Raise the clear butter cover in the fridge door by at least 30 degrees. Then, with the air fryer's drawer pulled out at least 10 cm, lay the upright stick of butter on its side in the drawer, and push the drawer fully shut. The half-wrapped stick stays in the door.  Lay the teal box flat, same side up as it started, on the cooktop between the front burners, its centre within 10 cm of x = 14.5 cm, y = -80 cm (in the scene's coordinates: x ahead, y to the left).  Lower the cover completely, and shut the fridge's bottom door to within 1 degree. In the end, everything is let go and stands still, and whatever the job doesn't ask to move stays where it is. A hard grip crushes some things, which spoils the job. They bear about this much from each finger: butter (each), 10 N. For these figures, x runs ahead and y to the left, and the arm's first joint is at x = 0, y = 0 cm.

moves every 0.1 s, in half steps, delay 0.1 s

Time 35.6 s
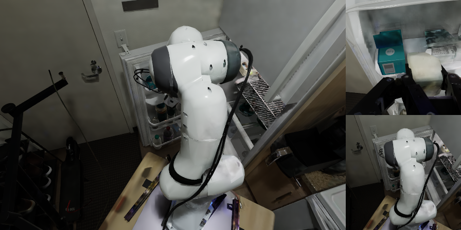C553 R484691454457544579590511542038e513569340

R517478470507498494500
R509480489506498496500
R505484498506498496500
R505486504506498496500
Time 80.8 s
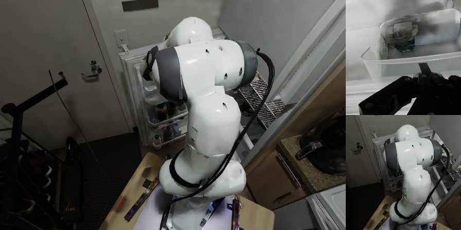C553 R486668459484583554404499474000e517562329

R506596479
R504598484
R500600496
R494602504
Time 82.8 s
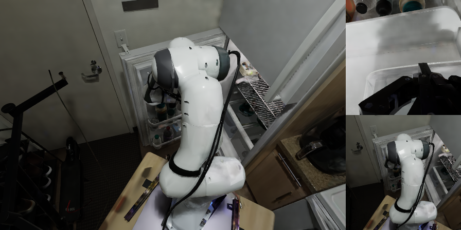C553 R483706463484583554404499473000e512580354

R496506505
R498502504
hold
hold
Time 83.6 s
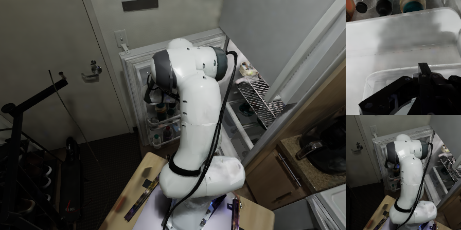C553 R482707464485583554404500473000e512582355

hold
hold
hold
hold
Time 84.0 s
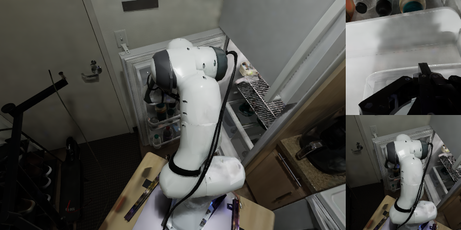C553 R482707464485583554404499473000e512581355

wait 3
R510486476
R520476456
R523436443495512507540
R522398436493522512540
R511348446486538523540
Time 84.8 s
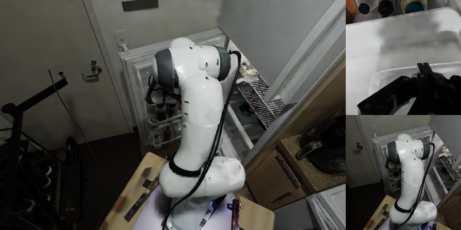C553 R484706462485582555403499475004e513580354

R499314454480550533540
R487316479480562537540
R481358484485552531540
R472382499488558530540
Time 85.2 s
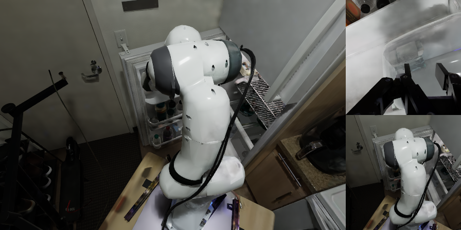C553 R486680461486582555401484500045e513567337

R472428504489546521538
R471446534490554520529
R475462540492546514520
R466458568496560516511
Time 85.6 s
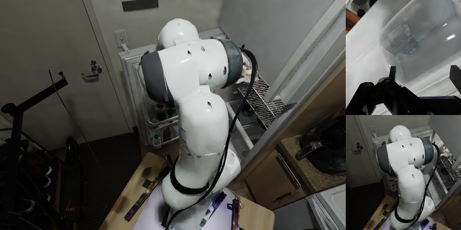C553 R483666462490583555407472525082e509563329

R471472560495546511500
R459472589500562511500
R451472614500576511500
R442474636500584511500
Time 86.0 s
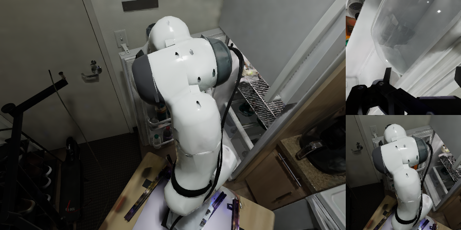C553 R480660470498583556421465550088e503566331

R429476653501584507500
R427496647500560500500
R426516634495540496500
R432532613493520495500
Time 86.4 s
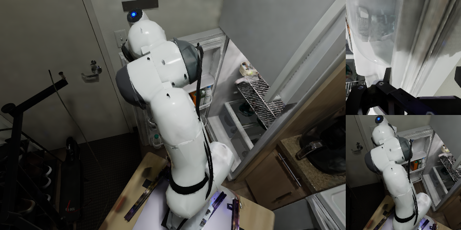C553 R474655487515583553446462575088e491577341

R441536597491510494500
R453530567493504497500
R461522542493502501500
R466514521494500504500
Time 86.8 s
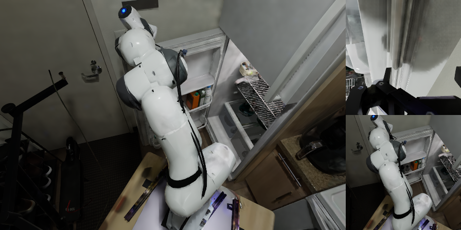C553 R470659500523583551449465579088e485591352

R467508506493500506500
R468506498493498506500
R467508495493498508500
R474508496493498506500
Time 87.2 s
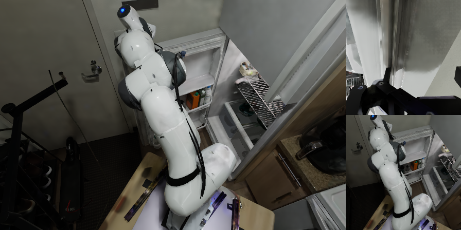C553 R468659502523583550450466580088e484595354

R484508498495496502500
R493506501
R499502502
hold
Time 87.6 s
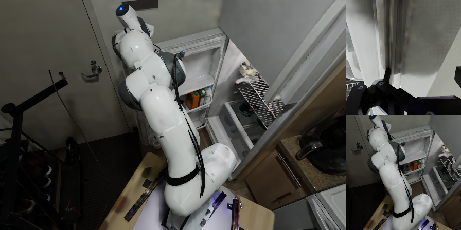C553 R465660502521585549451466580088e484596355

hold
hold
hold
hold
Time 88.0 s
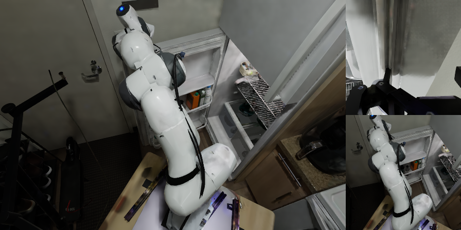C553 R465660502521585549450467580088e484597356

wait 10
R500512500496502498500
R497526501493502497500
R496538505491500494500
R494546515490500492500
R499542519494500493460
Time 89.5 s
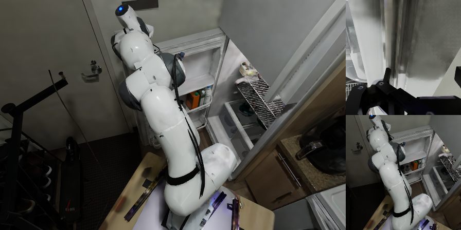C553 R465663500523587545450471582088e484597356

R502536522496500494460
R507524516498498495460
R514524502495498496460
R526524485491496494460
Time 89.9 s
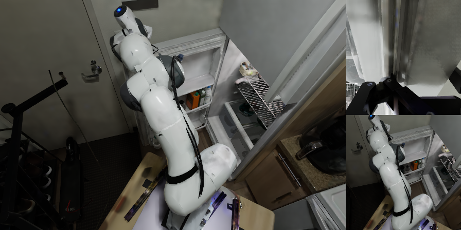C553 R464665501524587543449473582074e483601358

R534524469487494490460
R547524448481492488460
R560524427476488486490
R575524405473484487490
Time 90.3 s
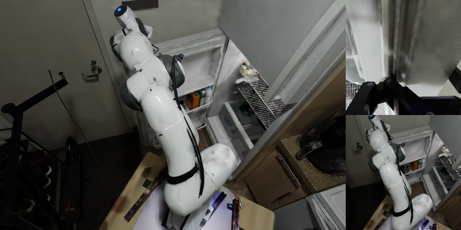C553 R465665499524588542448476582073e484599357

R588526389471482486490
R607526371472478489490
R620528359473474491490
R639528349473470491490
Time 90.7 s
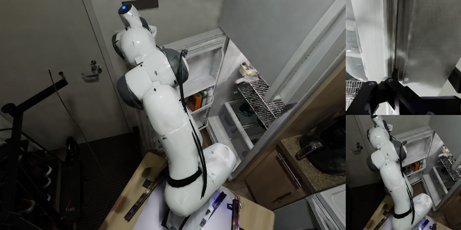C553 R471664488523591535441485579071e486588350

R654528340474468494490
R667528339476464495490
R676528343478464495490
R681528351482462497490
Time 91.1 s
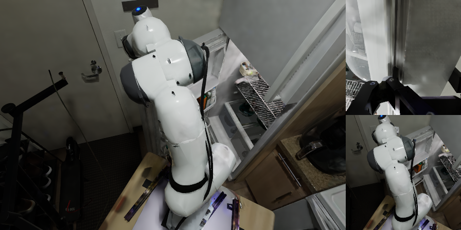C553 R484665471517595528429492570069e496573339

R686528362485464500490
R687528375487464501490
R686526388488464502490
R687526401491466501490
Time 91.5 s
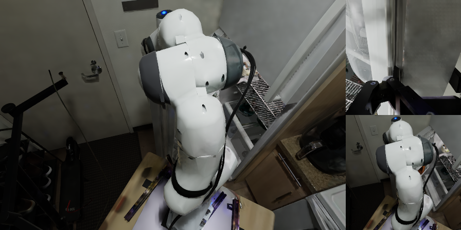C553 R505665452510597520417497555068e511562326

R684524413491468501490
R684522426491468501490
R682520436491470501490
R682520445489470500490
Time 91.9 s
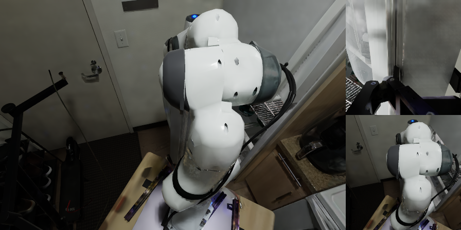C553 R528666437505599515408499539068e522558316

R683518454489470500490
R683518464487470499490
R683516471486470497490
R676516481487472495490
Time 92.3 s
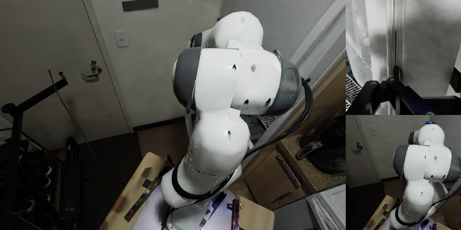C553 R553666428501600510402499521068e527557313

R669518489486474492490
R652518499489476491490
R639518505490480492490
R613516509493484486520
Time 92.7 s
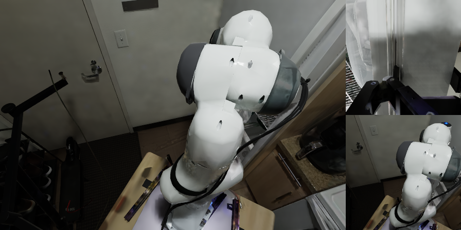C553 R575667424500600506400499506068e528558318

R592516514494488483520
R561514514495494481520
R543508515497496481512
R534490516499498470500
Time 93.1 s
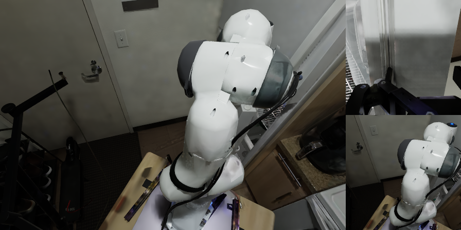C553 R586669424504600504400504499086e529560323

R528472516501498461500
R513452516504500448500
R498436514507502440500
R447432509509502456500
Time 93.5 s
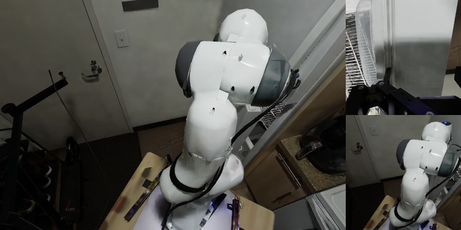C553 R591666425523597500403523495088e528560323

R401436505512504475500
R382442497511504489500
R383446491509506495500
R408456488506506496500
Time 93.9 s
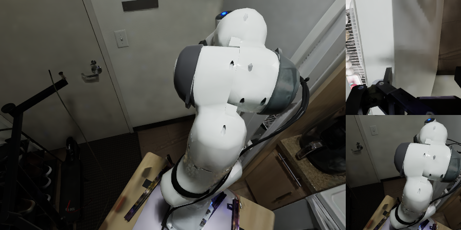C553 R576657427536593503407536494088e527557314

R432466487506506496500
R469478492504506495500
R494488493504506495500
R510494496504506495500
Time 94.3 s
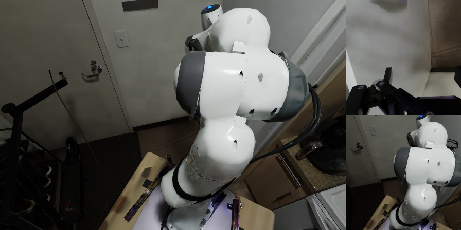C553 R563653426535594504407535494088e528556309

R514498497505506493500
R514498497505506493500
R514498497505506493500
R511498500504504495500
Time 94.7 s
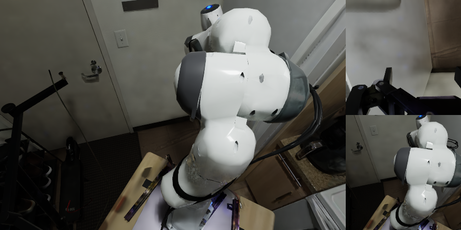C553 R564652426536593503407536495088e528556308

R506498500
R504500502
hold
R500502504
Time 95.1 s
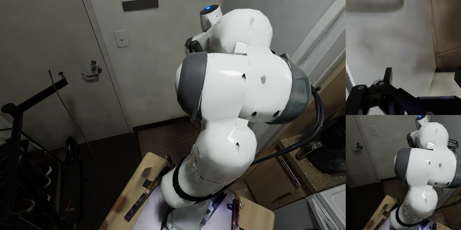C553 R565652425538593504408538497088e528556308

R500502506
R498502506
hold
hold
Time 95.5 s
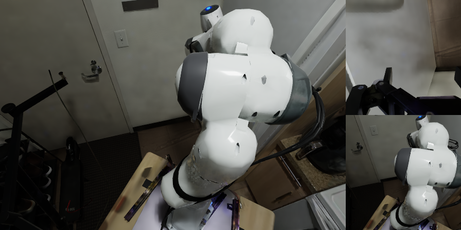C553 R565652426538593504407538497088e528556308

hold
hold
hold
hold
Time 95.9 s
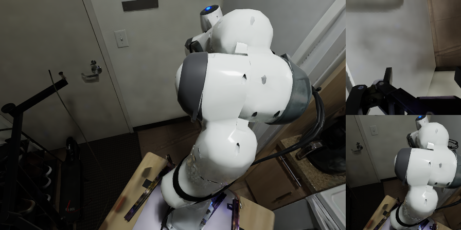C553 R565652426538593505407538497088e528556308

hold
hold
hold
hold
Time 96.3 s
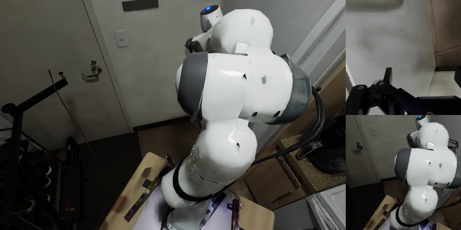C553 R565652426538593505407538497088e528556308

hold
hold
hold
hold
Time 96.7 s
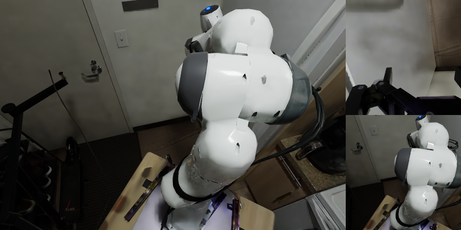C553 R565652426538593505407538497088e528556308

done
